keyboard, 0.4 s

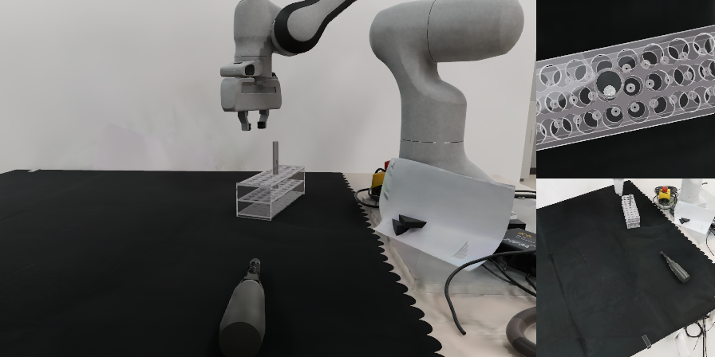R -34 82 1015, 1 100 -1, -55 0 -83, 50. Camera 272, 0 21 98, 100 0 0

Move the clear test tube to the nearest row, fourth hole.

> d3 r1 w5 j1
